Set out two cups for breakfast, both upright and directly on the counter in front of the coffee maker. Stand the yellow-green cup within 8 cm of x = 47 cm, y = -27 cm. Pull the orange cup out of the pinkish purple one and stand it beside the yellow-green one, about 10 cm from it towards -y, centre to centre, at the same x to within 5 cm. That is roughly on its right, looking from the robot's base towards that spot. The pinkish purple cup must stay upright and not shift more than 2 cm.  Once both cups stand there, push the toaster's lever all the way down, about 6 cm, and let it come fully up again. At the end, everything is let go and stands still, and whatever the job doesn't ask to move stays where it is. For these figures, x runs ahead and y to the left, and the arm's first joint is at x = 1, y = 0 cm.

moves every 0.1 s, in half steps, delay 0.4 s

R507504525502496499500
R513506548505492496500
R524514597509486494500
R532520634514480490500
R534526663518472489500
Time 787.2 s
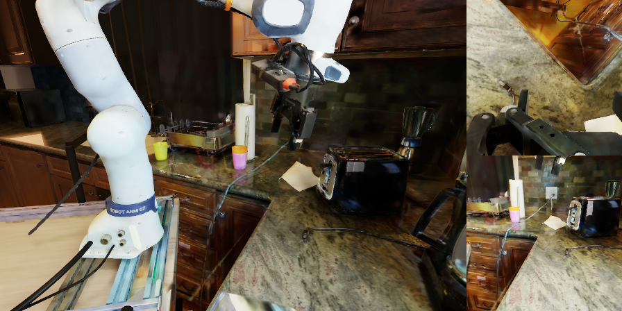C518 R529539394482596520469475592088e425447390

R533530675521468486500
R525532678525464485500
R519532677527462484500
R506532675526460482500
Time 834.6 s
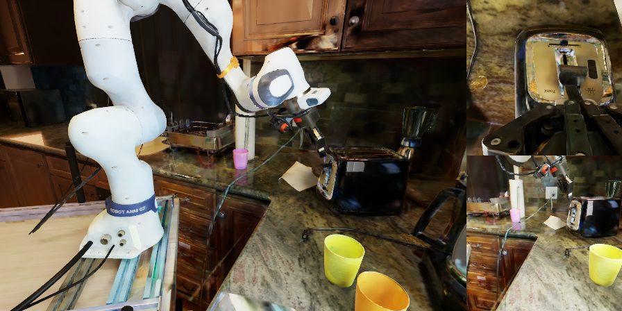C518 R572561432547588500500501600000e446449404

R507556502
R506554500
R506556500
R506560500
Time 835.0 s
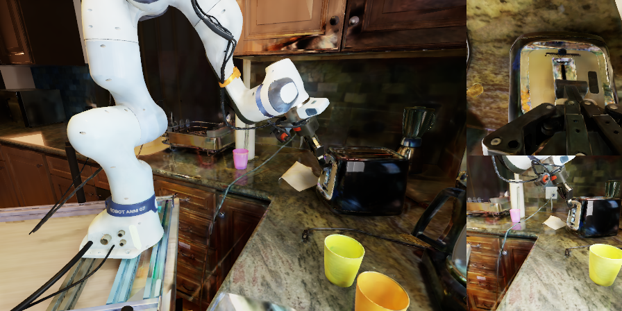C518 R573569433547588500500500600000e453451401

R506560500
R506554500
R507546502
R507538502
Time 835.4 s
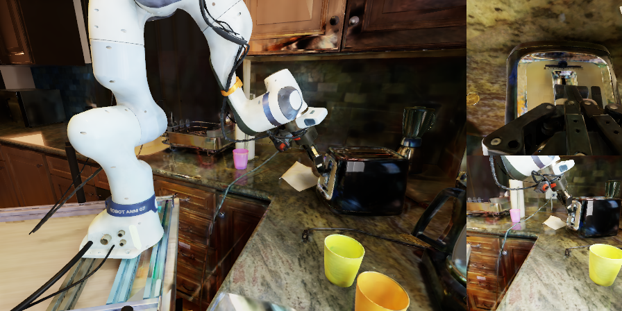C518 R573576433548588500500500600000e459453397

R507532502
R507524502
R507516502
R507512502
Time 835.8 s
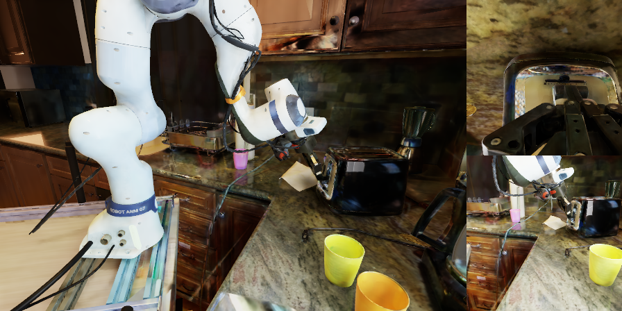C518 R573582433547588500500499600000e464455395

R507508502
R506508500
R506508500
R506508500
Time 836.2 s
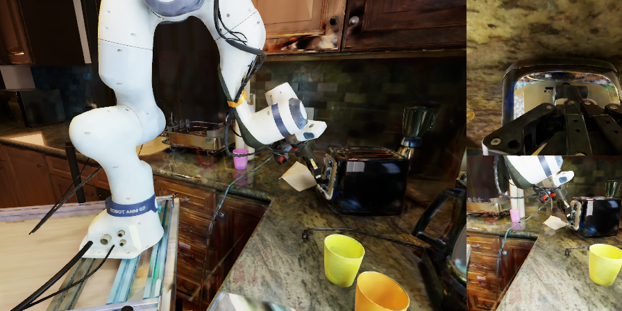C518 R573584433547588501500499600000e466456395

R504506501
R504506499
R504506499
R502506499
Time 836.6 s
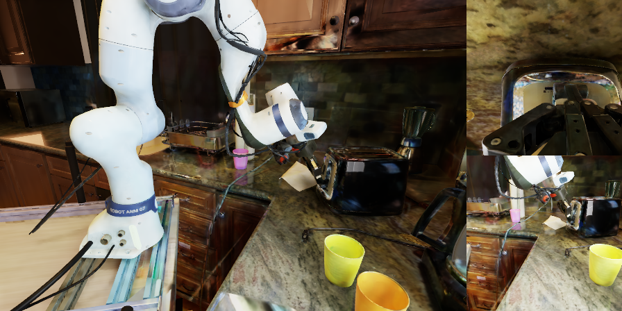C518 R573584433547588500500499600000e467456395

R502506499
R502506499
R502506499
R502506499
R502506499
R502506499
R502488499
R502468499
R502440499
R499416496
R491398490
R479396483492500500500
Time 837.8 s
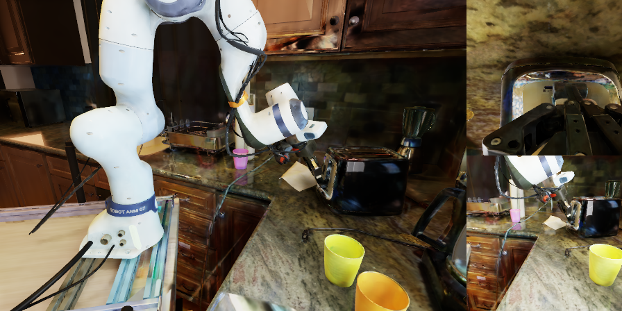C518 R574584434547588501501499600000e466456396

R461400478490500501500
R450402474488500501500
R424418473488500503534
R404432474488500503534
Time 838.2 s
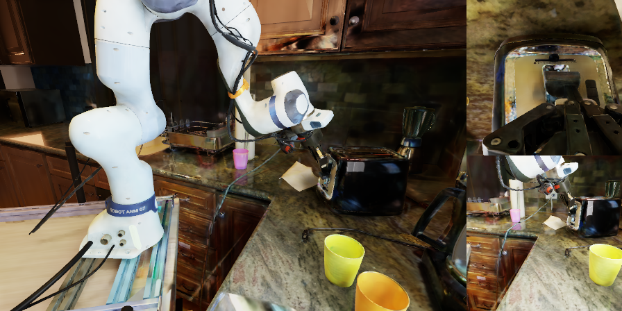C518 R578574436547588504501495600000e461454397

R386442477488500503540
R380446477488500503540
R389454474490500503540
R401462473492500502540
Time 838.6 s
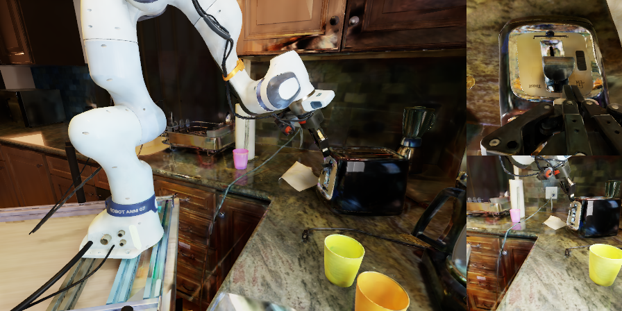C518 R575559436548588504501495600012e446449404

R424476473492500502540
R443490474494500502540
R459500478495500504534
R466504480495498504525
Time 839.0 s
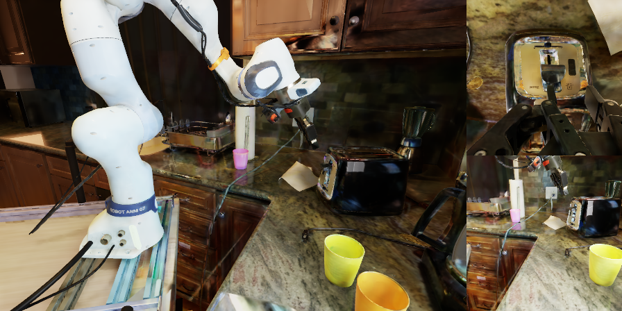C518 R563552437548588502501497600046e432448408

R471504483497498505517
R473504485497498503508
R475500486
R481498491
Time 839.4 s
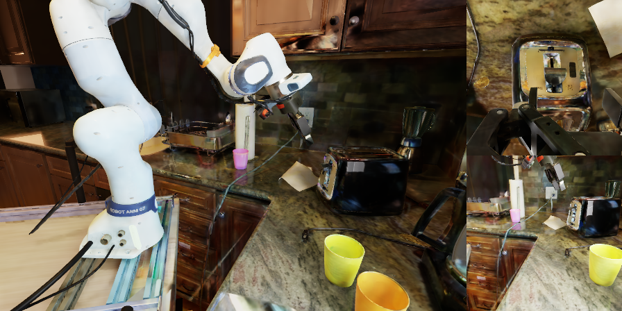C518 R560550436548588501501498600080e425448409

R488498495
R496498499
hold
R503502503
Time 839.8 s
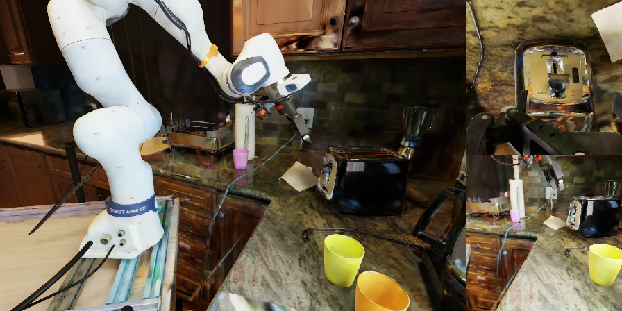C518 R557550434547588500500499600088e423448409

R503504503
R503504503
R503504503
R503504503
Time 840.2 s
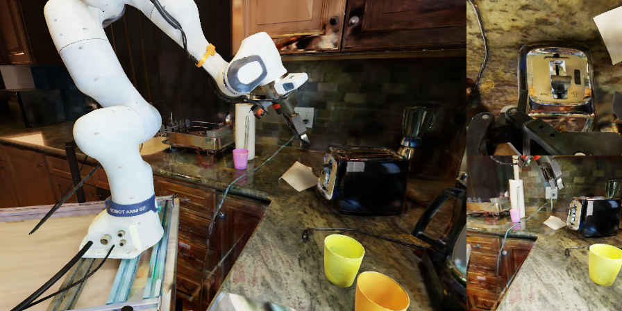C518 R556550433547588500500500600088e421448410

R505504503
R505502503
R504502501
R504500501
R506498500
R506498500
R506496500
R506498500
R504498501
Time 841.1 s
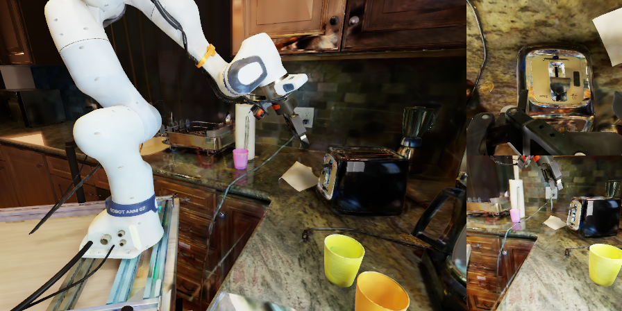C518 R556550433547588500500500600088e421448410

hold
hold
hold
hold
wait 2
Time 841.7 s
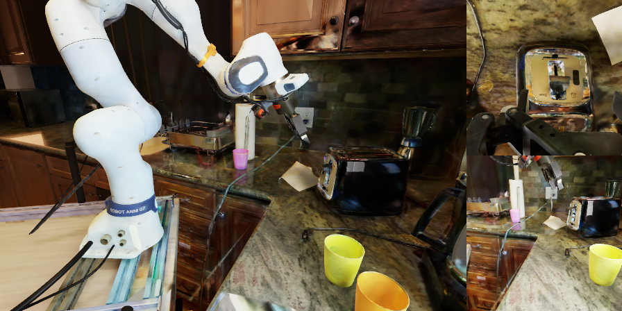C518 R556550434547588500500500600088e421448410

hold
hold
hold
hold
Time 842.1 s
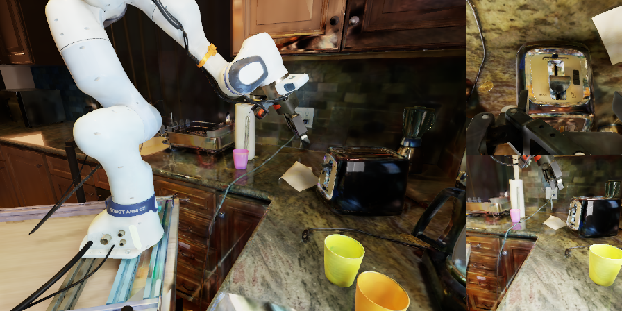C518 R556550434547588500500500600088e422448410

hold
hold
hold
hold
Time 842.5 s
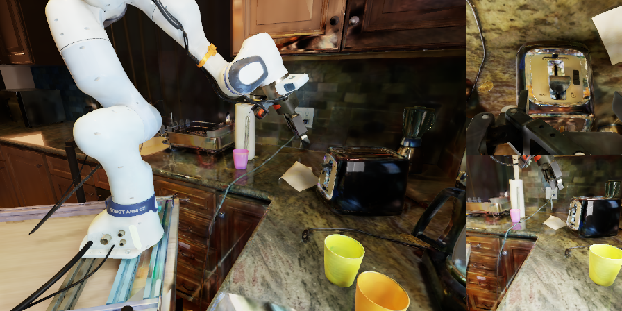C518 R556550434547588500500500600088e422448410

hold
hold
hold
hold
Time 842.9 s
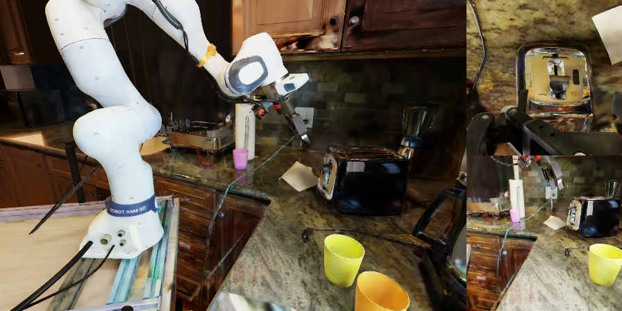C518 R556550434547588500500500600088e422448410

done
